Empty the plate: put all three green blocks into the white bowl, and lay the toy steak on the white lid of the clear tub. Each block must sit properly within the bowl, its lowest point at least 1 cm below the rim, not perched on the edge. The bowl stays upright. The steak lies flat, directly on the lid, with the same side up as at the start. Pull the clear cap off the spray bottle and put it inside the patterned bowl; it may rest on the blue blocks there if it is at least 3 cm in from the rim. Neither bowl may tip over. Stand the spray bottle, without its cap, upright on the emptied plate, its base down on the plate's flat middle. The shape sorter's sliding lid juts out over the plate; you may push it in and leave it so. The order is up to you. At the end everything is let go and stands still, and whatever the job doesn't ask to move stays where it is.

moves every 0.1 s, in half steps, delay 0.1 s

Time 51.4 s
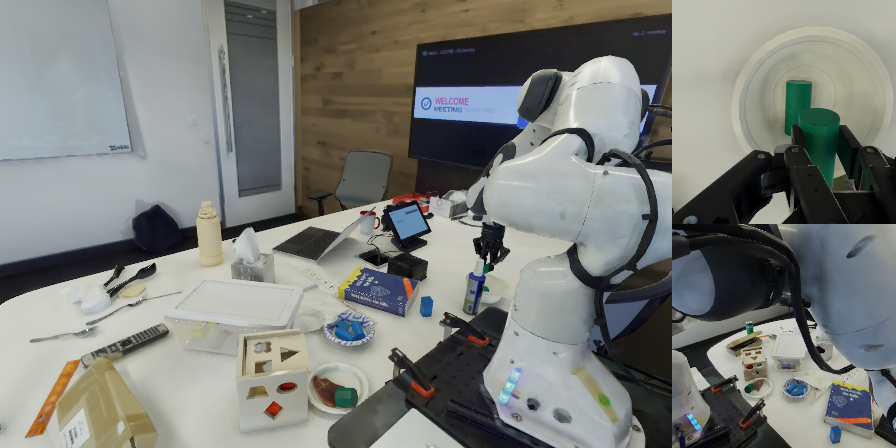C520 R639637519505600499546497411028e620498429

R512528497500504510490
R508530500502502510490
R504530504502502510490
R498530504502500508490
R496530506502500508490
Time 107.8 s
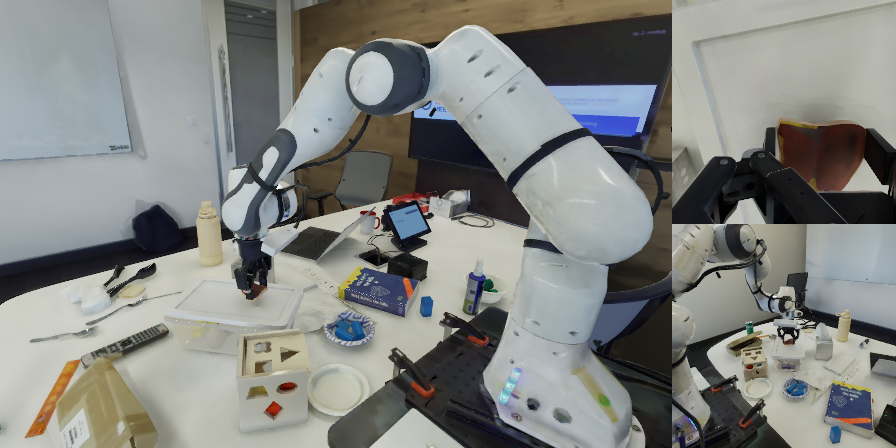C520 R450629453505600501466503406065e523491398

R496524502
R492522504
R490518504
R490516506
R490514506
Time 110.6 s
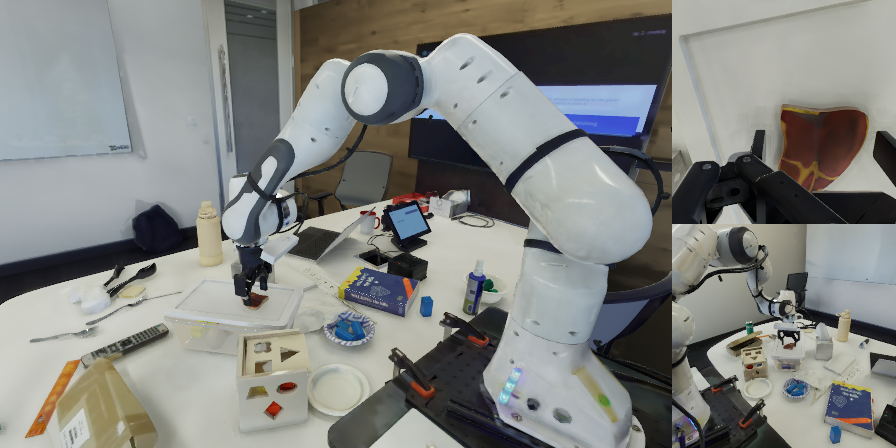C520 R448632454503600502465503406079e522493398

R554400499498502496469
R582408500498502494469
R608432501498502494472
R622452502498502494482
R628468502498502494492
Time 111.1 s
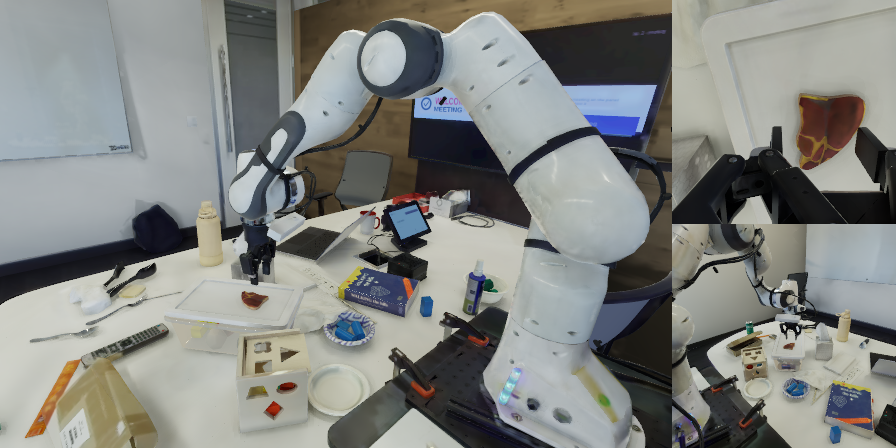C520 R453619457501600502464502407052e528484398

R626476504
R622478506
R620478506
R618476506502502500500
R616476506
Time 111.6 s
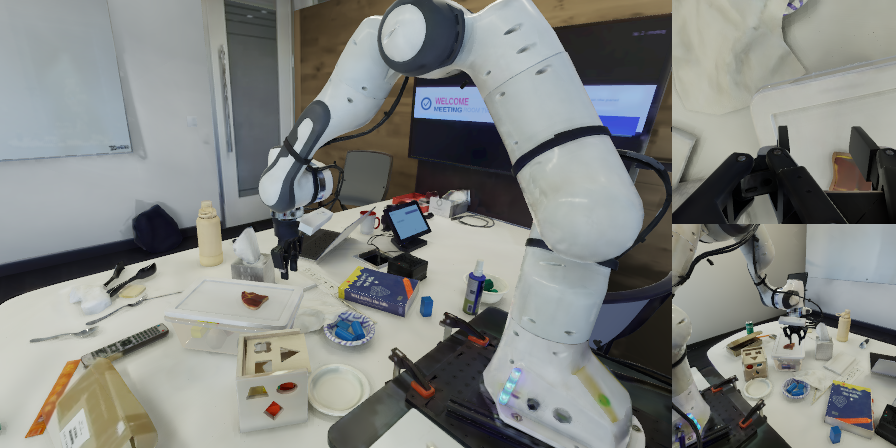C520 R472617461503600500463501407048e537476399

R616474506
R614474506
R614474506
R612476506500502500500
R612476506
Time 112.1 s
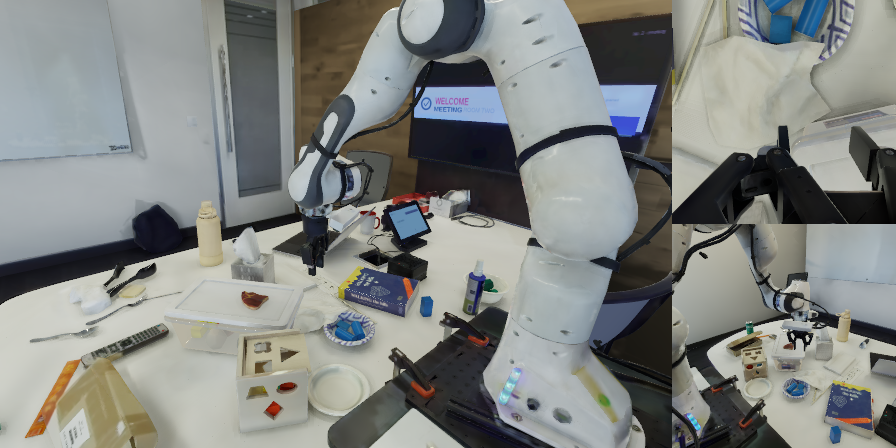C520 R491615465503600500462501408048e545470399

R611476509
R609476509502502502500
R608476507
R608476505
R606476505
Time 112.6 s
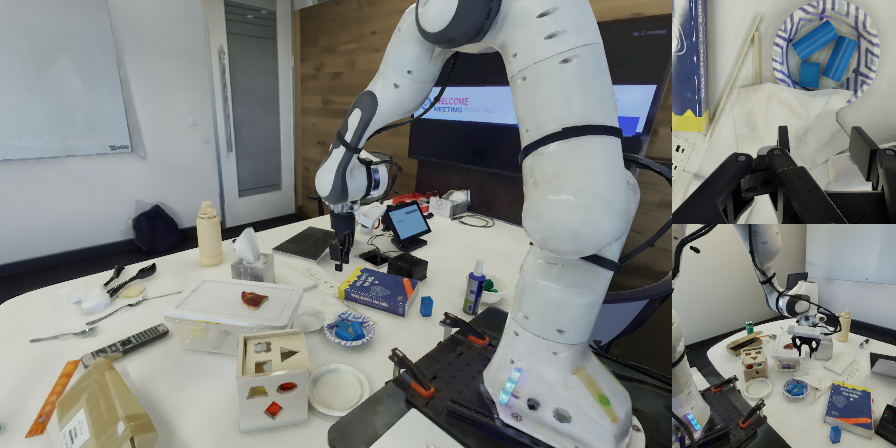C520 R509614469503600500461501408048e553466400

R606474505502502502500
R604474507
R604476507
R602476507500502504500
R602476507
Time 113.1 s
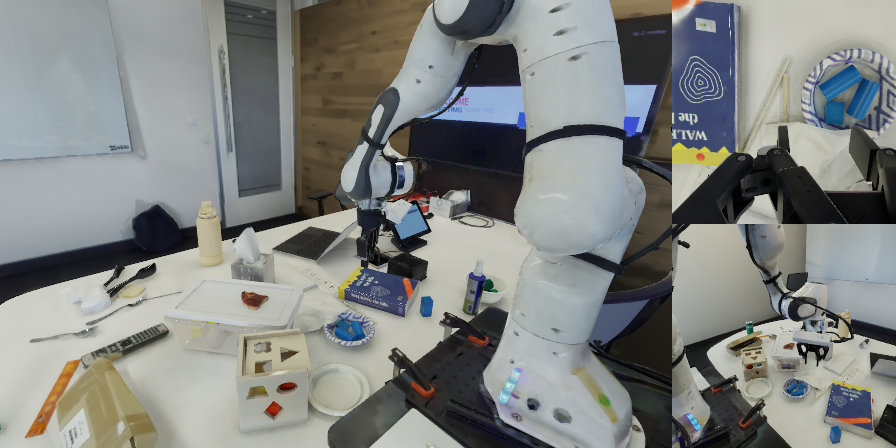C520 R530612474503600500460501408048e561463400

R600478507
R600478507502504504500
R598478507
R596478505
R596478507
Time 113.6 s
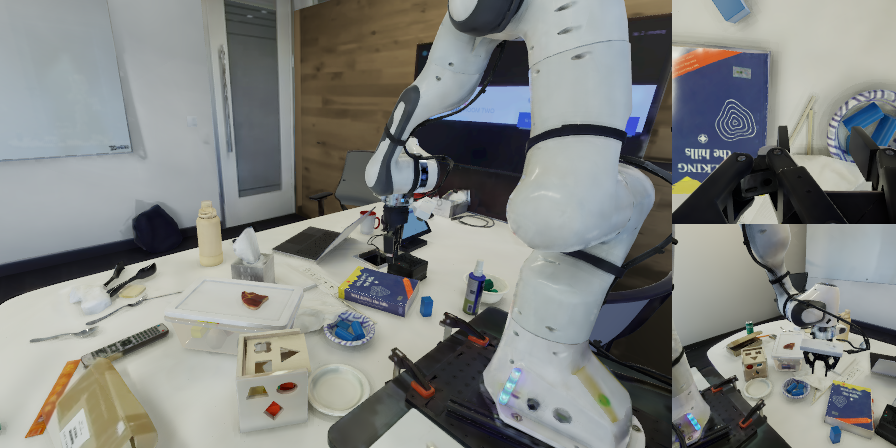C520 R548611478503600500459501409048e568461401

R596478507502504504500
R596478507
R594478507
R594478507
R592478507500504504500
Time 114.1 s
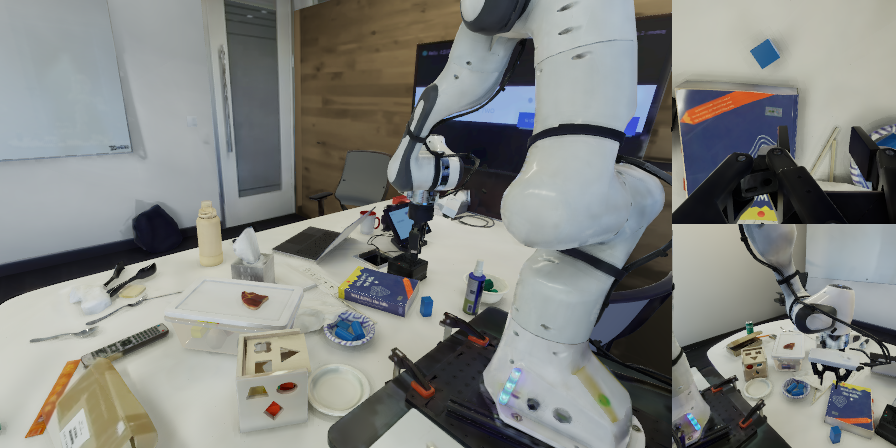C520 R565609481502600500458501409048e573460402

R592478507
R593478509
R593478511
R591476514
R591478514498504502500
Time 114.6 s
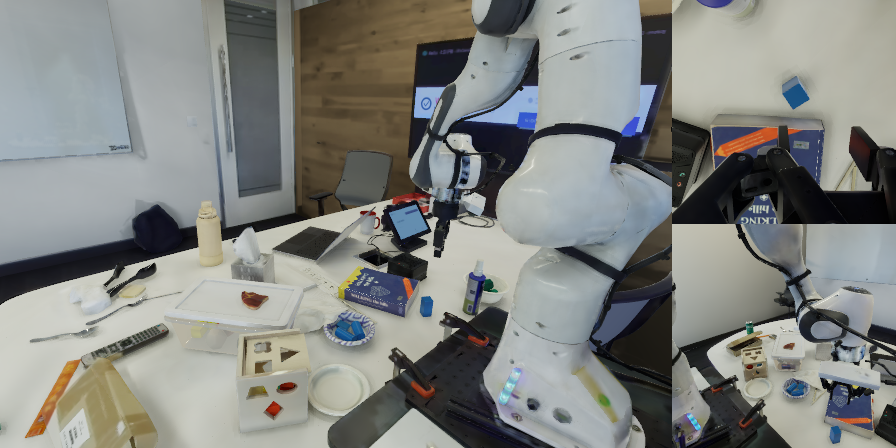C520 R585608485502600502457502410048e579460403

R591480514496504504500
R591484514496504504500
R591490516496504504500
R589496518496504502500
R563500513494502502500
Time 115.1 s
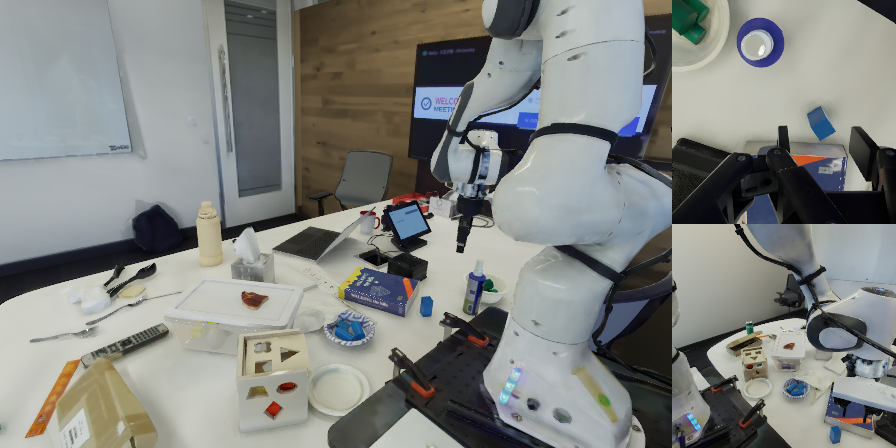C520 R601605488501600502456503410048e583460404

R555504511494502502500
R545506512494502502500
R545506510496502502500
R540504508496502502500
R536502506496502504500
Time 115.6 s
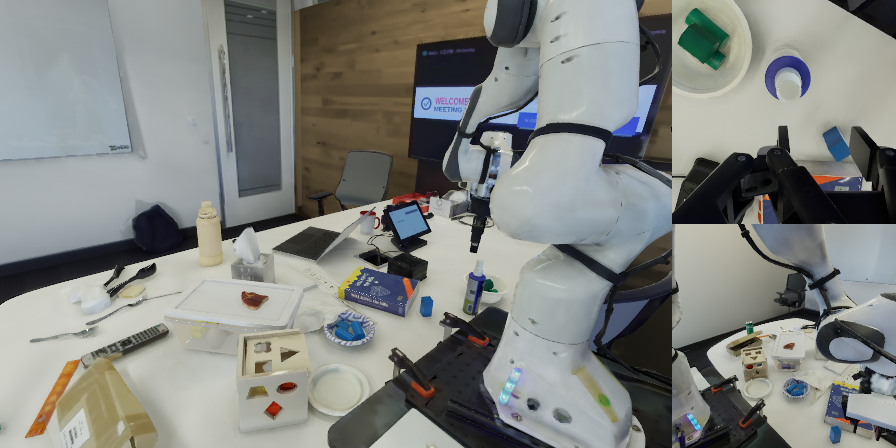C520 R611606491501600502455502411048e586462407

R528502505496502504500
R524500503496502504500
R520500503496502504500
R516500501496502504500
R516500501496502502500
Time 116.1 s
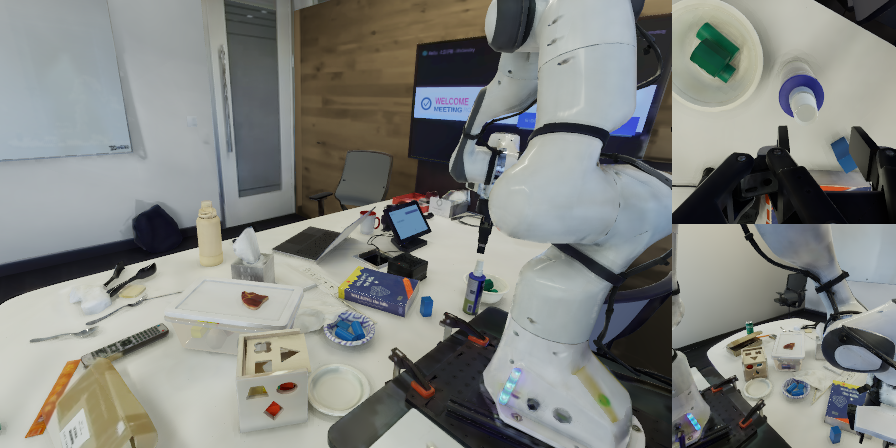C520 R617607492501600502455502411048e588464409

R514500501496502502500
R510500500494502502500
R506498500494502504500
R504498498496502504500
R502496498
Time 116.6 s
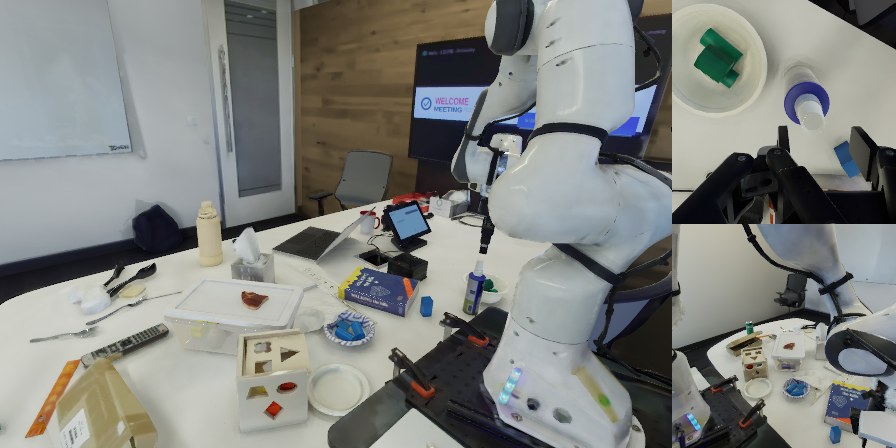C520 R619608493501600502455502411048e588464410

R500496496
R498496496
R498496496
R500496498
hold
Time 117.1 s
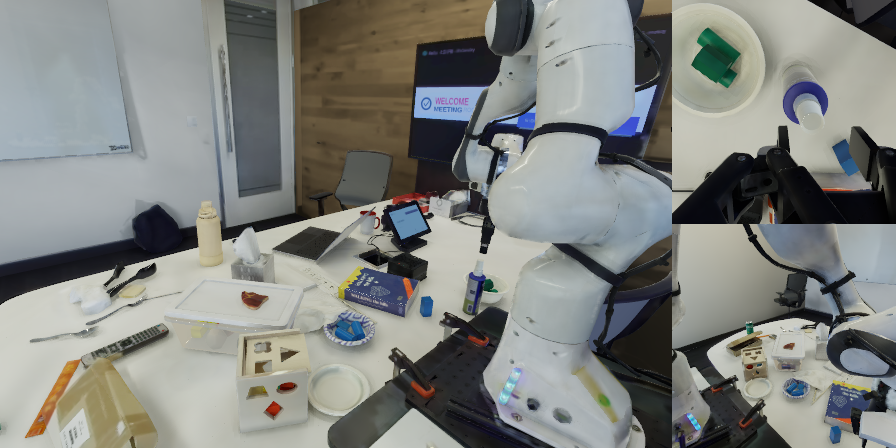C520 R619608493500600501454500411048e589465410

hold
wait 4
R498518500
R498536502
R498558502
R498574506
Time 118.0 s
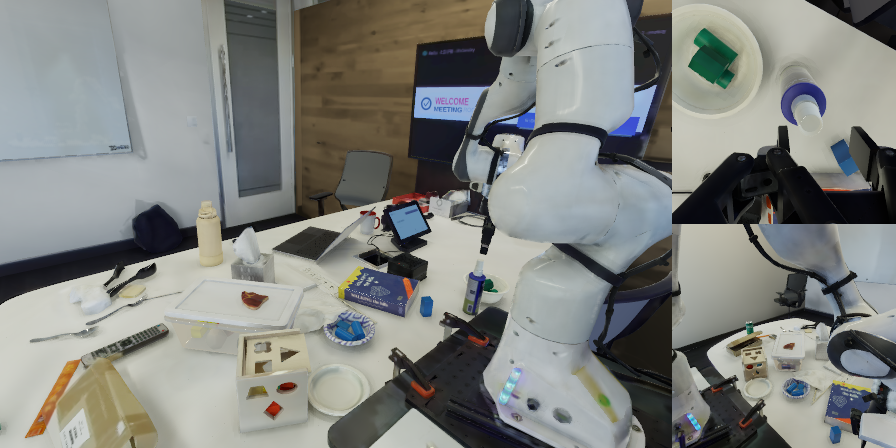C520 R619609492499600499454499411048e589465411

R501564512
R505560514
R505552516
R505548516506500496500
R505544516506500498500
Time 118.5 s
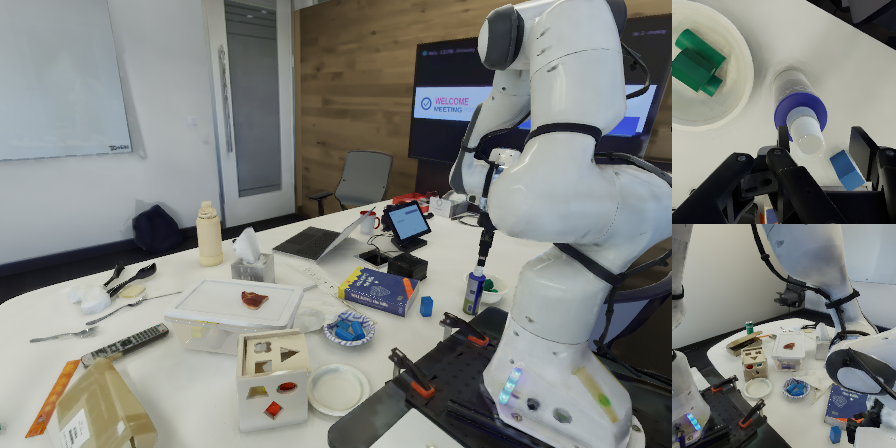C520 R619619491498600498454497411048e589470417

R503532516
R503528514
R503526514
R503526514506500498500
R503528514
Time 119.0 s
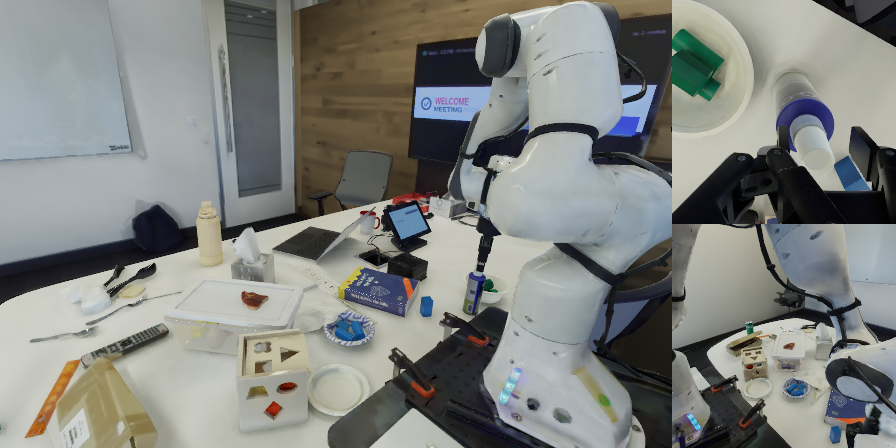C520 R619623491498600498454497411048e590473420

R503530512
R503526512
R503520512
R501514512506500498500
R501510514506500498500
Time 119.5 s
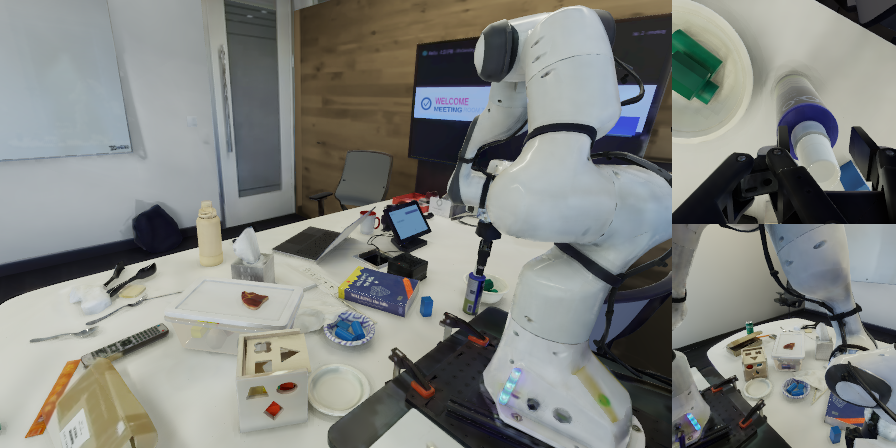C520 R619626491498600498454497411048e590474421

R501508512506500498500
R500508510
R502506504
R500504502
hold
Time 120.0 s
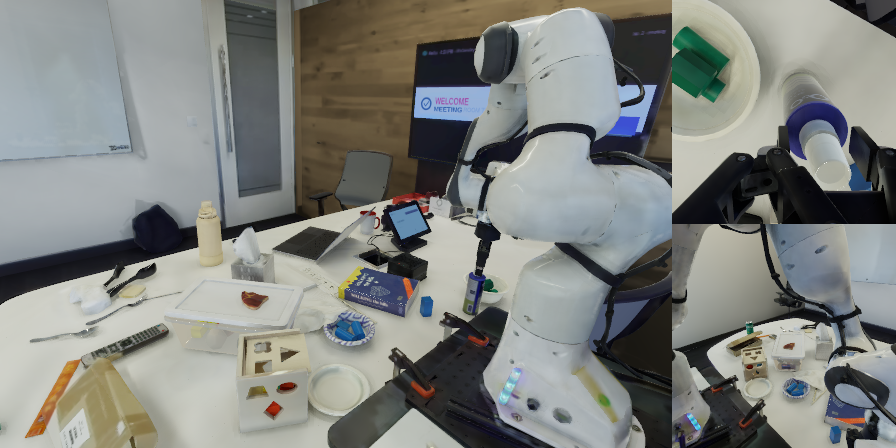C520 R619627493499600500454500411048e590475422

hold
hold
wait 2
R500498498500500500460
R500498498500500500460
R500498498500500500460
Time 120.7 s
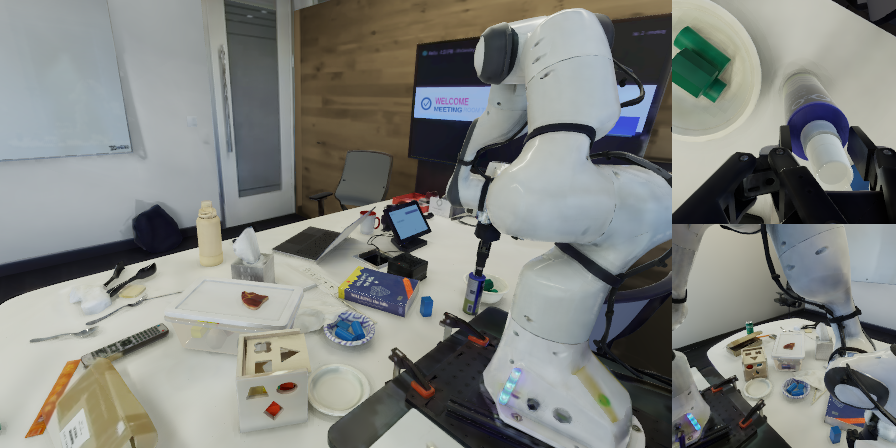C520 R619627493500600500454500411035e590475422

R500498498500500500464
R500498498500500500472
R500498498500500500473
R500498498500500500473
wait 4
R498474498
R498450496
R492422492
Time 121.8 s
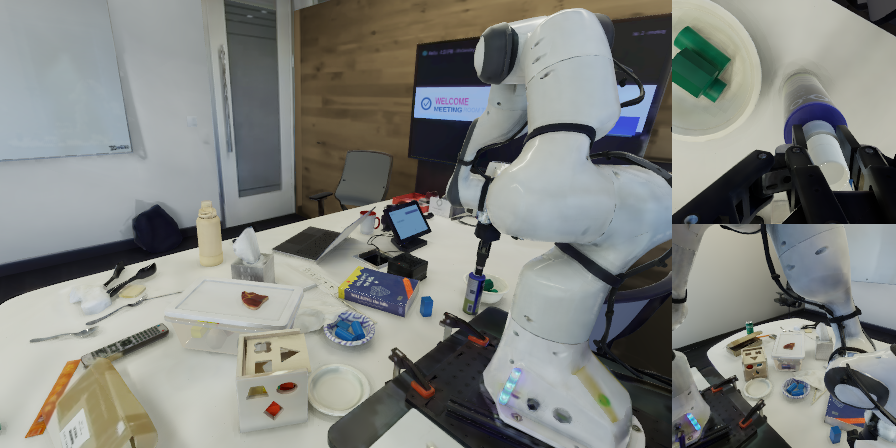C520 R619627493500600501454500411027e590475421

R485400485
R466396466
R449402448
R433426431494502498490
R422448422494502498490
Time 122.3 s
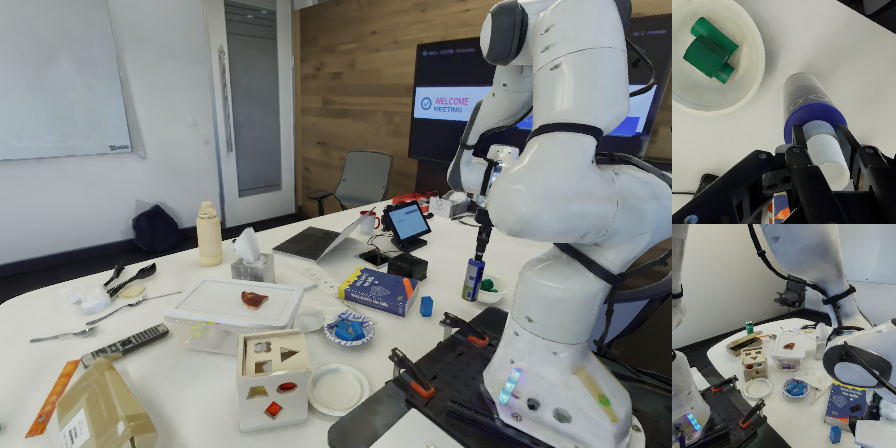C520 R616614493499600503455502411027e588467414

R418468416494502498490
R420478418
R424482422
R426484428
R426482430
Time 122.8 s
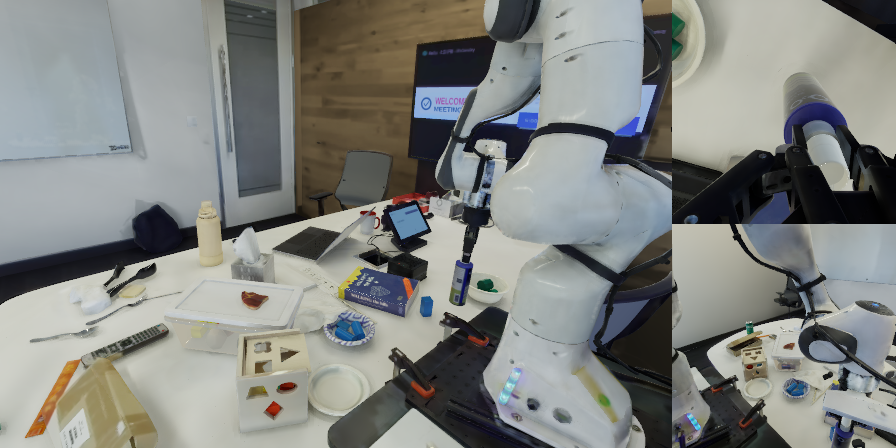C520 R600611480498600499455499411027e584460404

R425482432
R425482434
R423482436
R423482436
R421482438
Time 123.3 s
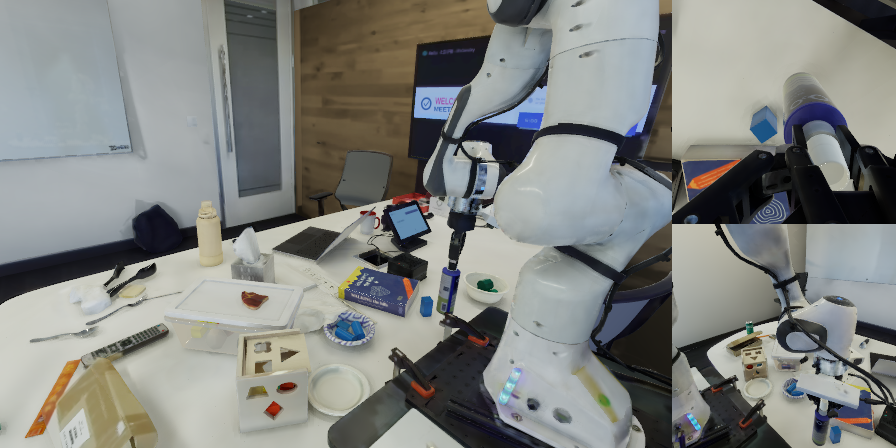C520 R586611468499600499455498411027e582457397

R421482438
R421482438
R421482438
R421482440
R421482440
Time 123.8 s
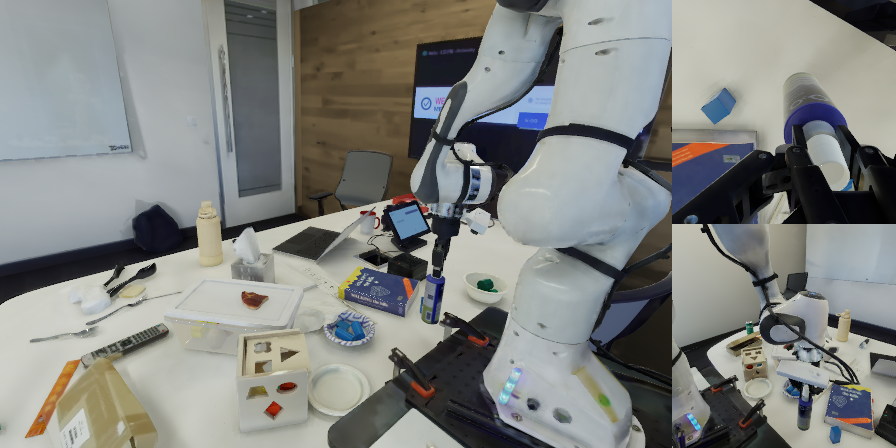C520 R570611456500600498455499411027e579454390

R421482440
R421482440
R421484442
R419484442
R419484442
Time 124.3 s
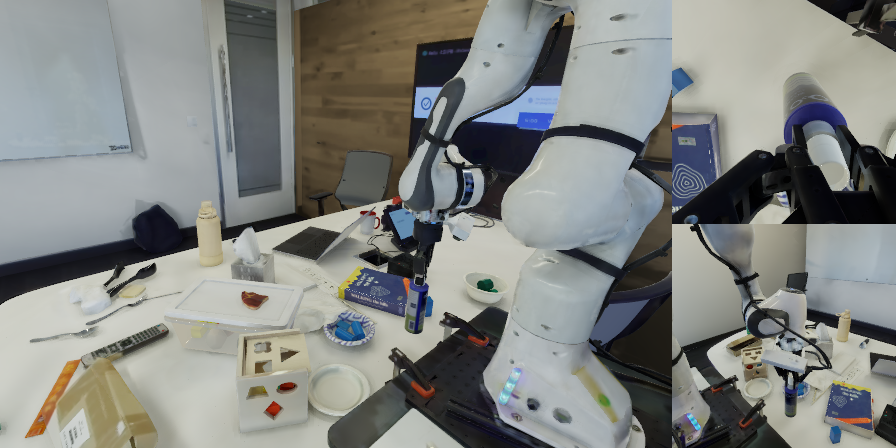C520 R557611446500600498455499411027e578453385

R419484442
R421484442
R421486442
R421486444
R421486444
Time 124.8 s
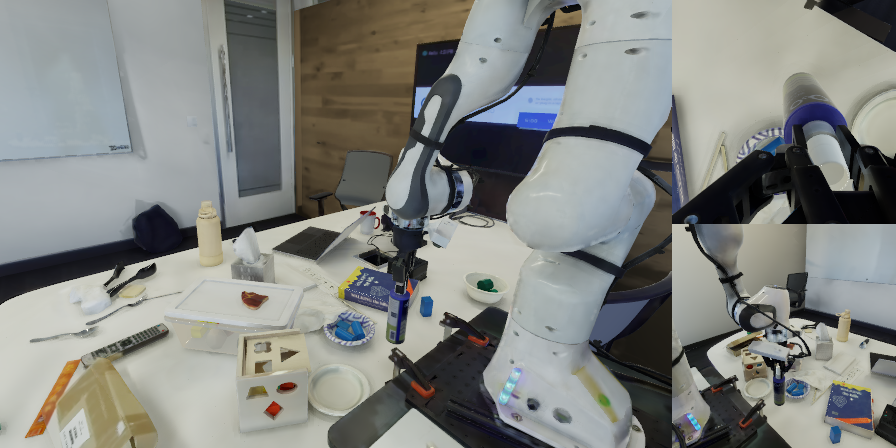C520 R541611433500600498455499411027e575452380

R421486444
R421488444
R421488444
R419490444
R419492444
